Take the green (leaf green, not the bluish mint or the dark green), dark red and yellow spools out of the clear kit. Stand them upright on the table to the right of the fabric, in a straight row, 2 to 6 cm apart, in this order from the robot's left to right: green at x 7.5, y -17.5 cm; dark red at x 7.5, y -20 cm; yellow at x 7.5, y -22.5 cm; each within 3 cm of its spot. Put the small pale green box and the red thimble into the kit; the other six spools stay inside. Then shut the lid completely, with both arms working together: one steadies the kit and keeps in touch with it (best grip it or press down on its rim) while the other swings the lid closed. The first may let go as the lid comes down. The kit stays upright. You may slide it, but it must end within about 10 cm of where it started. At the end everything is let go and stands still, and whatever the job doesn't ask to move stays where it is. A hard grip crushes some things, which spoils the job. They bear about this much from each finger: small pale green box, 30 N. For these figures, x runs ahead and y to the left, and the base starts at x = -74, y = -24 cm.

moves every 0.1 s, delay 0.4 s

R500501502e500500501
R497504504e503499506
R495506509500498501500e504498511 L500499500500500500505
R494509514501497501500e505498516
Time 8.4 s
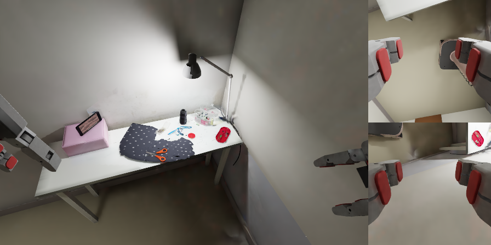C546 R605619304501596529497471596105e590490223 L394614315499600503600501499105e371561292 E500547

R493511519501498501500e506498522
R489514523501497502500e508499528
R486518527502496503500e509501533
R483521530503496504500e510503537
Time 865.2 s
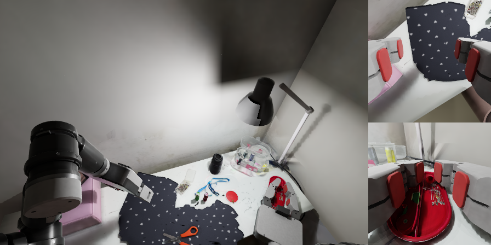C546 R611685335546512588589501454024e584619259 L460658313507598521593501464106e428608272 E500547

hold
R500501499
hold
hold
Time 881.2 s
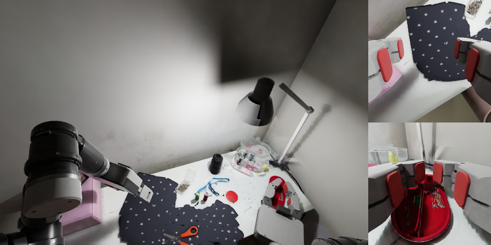C546 R610683334545512588589501454018e584618261 L460658313507598521593501464105e428608272 E500547

hold
hold
hold
hold
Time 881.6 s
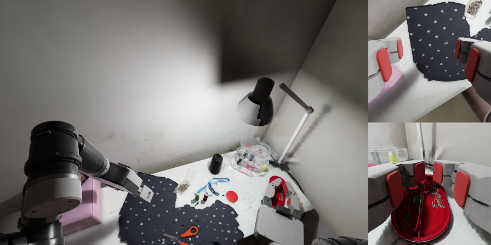C546 R610683335545512588589501454018e584618261 L460658313507598521593501464105e428608272 E500547

hold
hold
hold
hold
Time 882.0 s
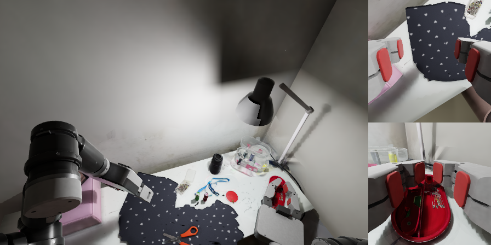C546 R610683335545512588589501454018e584618261 L460658313507598521593501464104e428608272 E500547

hold
hold
hold
hold
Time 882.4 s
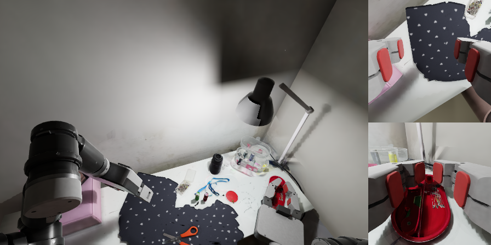C546 R610683335545512588589501454018e584618261 L460658313507598521593501464105e428608272 E500547

hold
hold
hold
hold
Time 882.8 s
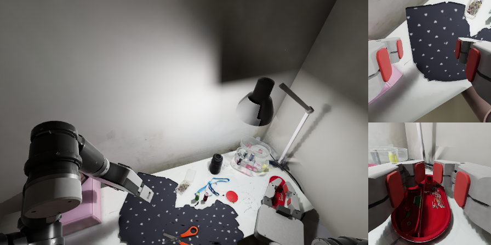C546 R610683335545512588589501454018e584618261 L460658313507598521593501464105e428608272 E500547

hold
hold
hold
hold
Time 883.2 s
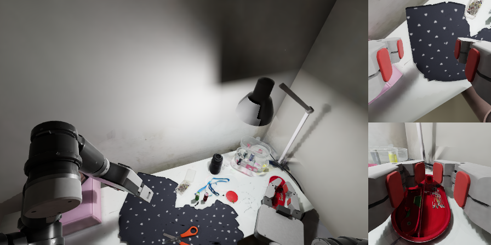C546 R610683335545512588589501454018e584618261 L459658313507598521593501464104e428608272 E500547

hold
hold
hold
hold
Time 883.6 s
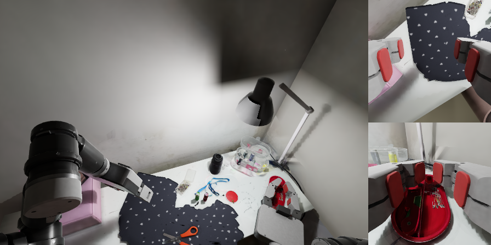C546 R610683335545512588589501454018e584618261 L459658313507598521593501464105e428608272 E500547

hold
hold
hold
hold
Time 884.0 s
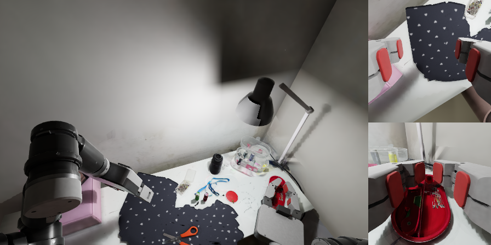C546 R610683335545512588589501454018e584618261 L459658313507598521593501464105e428608272 E500547

hold
hold
hold
hold
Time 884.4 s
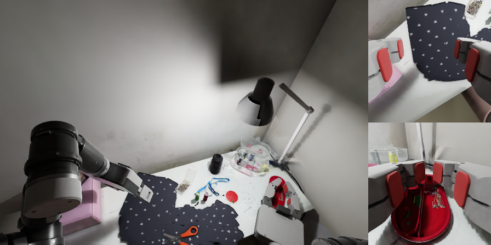C546 R610683335545512588589501454018e584618261 L459658313507598521593501464105e428608272 E500547

hold
hold
hold
hold
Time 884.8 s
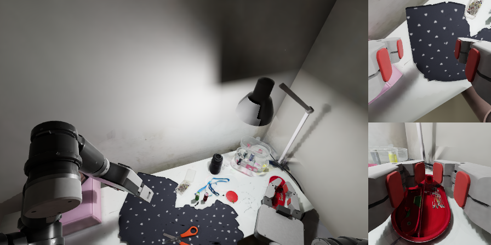C546 R610683335545512588589501454018e584618261 L460658313507598521593501464106e428608272 E500547

hold
hold
hold
hold
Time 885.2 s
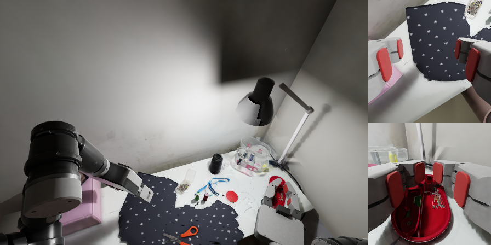C546 R610683335545512588589501454018e584618261 L459658313507598521593501464105e428608272 E500547

hold
hold
hold
hold
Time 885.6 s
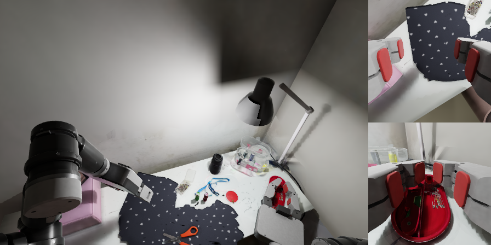C546 R610683335545512588589501454018e584618261 L459658313507598521593501464105e428608272 E500547

hold
hold
hold
hold
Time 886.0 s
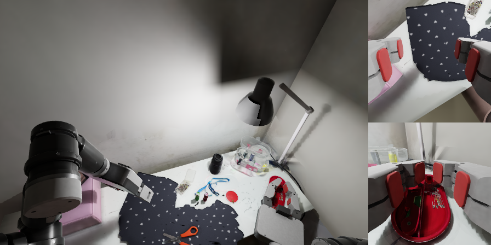C546 R610683335545512588589501454018e584618261 L459658313507598521593501464106e428608272 E500547

R500496500
R500491500
R500488500
R499487501
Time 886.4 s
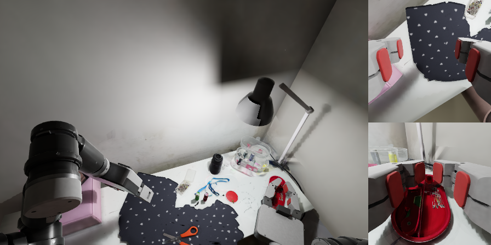C546 R610683335545512588589501454018e584618262 L459658313507598521593501464105e428608272 E500547

R499489501499500501500
R498488502497500502500
R497487503496499502500
R498491503497499502500
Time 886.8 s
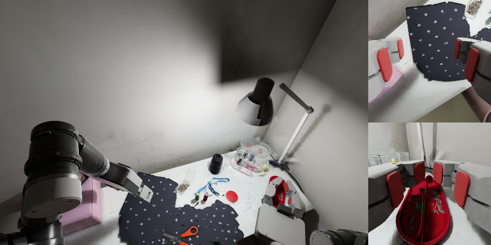C546 R610679335545512589589502455018e584616266 L460658313507598521593501464105e428608272 E500547

R496492503495499503500
R494490504493499505500
R493489506492499506500
R492489506491499506500
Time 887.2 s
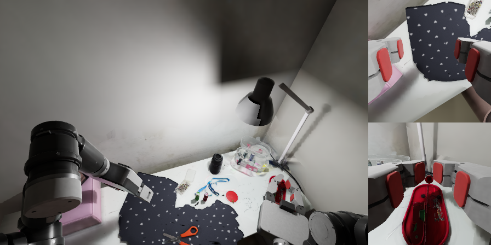C546 R609674335544517588589502455018e585610274 L460658313507598521593501464105e428608272 E500547

R492489506491499506500
R492490507491498506500
R492491508491498506500
R492491509491499506500
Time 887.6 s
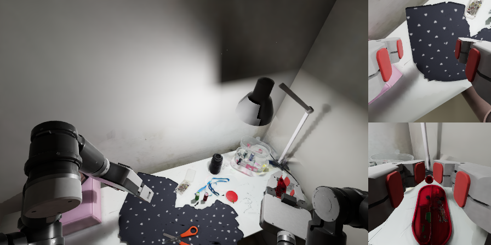C546 R606670336541530586590503456018e587600284 L460658313507598521593501464105e428608272 E500547

R495493507495500503500
R496495507496499503500
R492496508493499505500
R495495508496500503500
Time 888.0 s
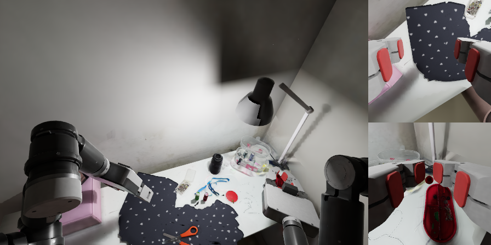C546 R603667339536546581590505458018e591584294 L460658313507598521593501464104e428608272 E500547

R495496509497499503500
R492498510494499504500
R494496510495500504500
R493497511496499504500
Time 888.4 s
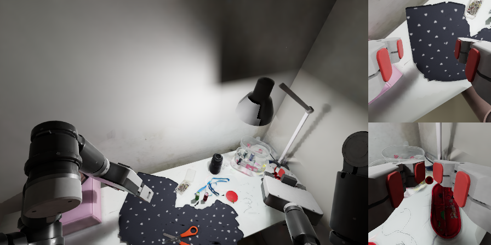C546 R600665342532555577590507458018e595572298 L459658313507598521593501464106e428608272 E500547

R493499512495499503500
R494499512495500503500
R495499509497500503500
R495499509498500502500
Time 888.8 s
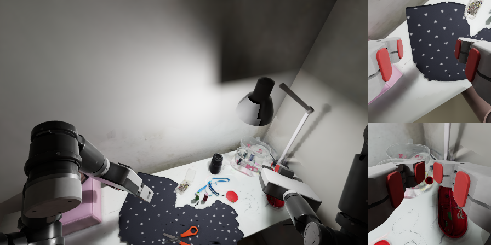C546 R597665345528562573591508459018e600561300 L460658313507598521593501464105e428608272 E500547

R494500510497499502500
R494499510496499503500
R496499510496500503500e506484497
R497499507e501490499
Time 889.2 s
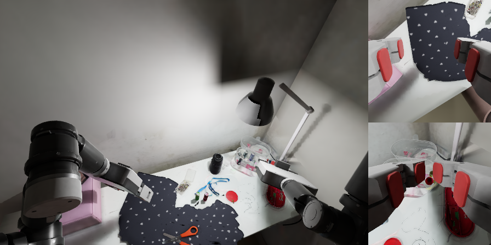C546 R593665348524569569591509459018e606553300 L460658313507598521593501464105e428608272 E500547

R497499506499500501500
R496501506498500501500
R497500507498500501500
R496500506498499502500
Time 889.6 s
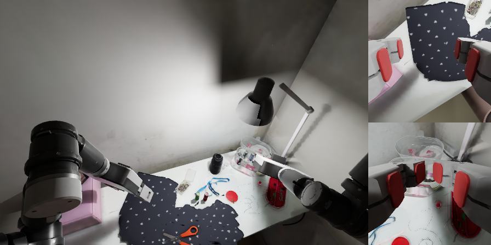C546 R590666352520573565591511460018e609548299 L460658313507598521593501464105e428608272 E500547

R497499505498500502500
R498499505
R498500504499500501500
R498500503498499501500
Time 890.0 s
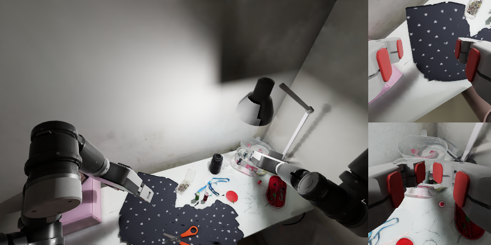C546 R588666354519575563591511460018e610546298 L460658313507598521593501464105e428608272 E500547

R499500504
R498499504499500501500
R498500502
R499500503
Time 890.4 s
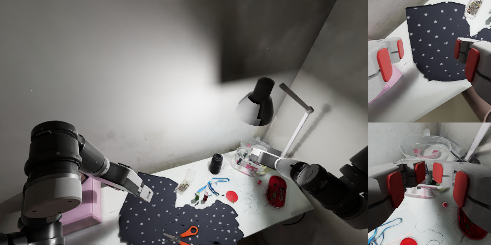C546 R587666356517577561591511460018e612544298 L460658313507598521593501464104e428608272 E500547

R499500502499500501500
R499500502
R499500503
R499500502499500500500
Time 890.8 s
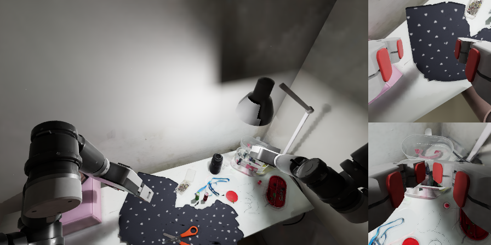C546 R586666358516578560591512460018e613543297 L460658313507598521593501464106e428608272 E500547

R499500502
R499500502499500501500
R499500502
R499499502
